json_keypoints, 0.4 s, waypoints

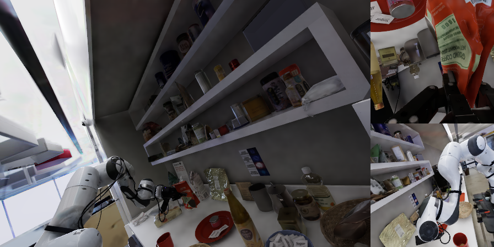R 606 344 225, 63 -67 -39, 78 55 30, 19. Camera 141 -663 557, 58 81 10, 76 -49 -43
{"arm": {"points": [530.3, 425.0, 272.7, 590.1, 333.5, 219.4, 620.9, 355.1, 231.3]}}

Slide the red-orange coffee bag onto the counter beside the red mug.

{"arm": {"points": [532.2, 485.4, 219.3, 601.2, 397.9, 173.8, 616.5, 408.8, 180.5]}}
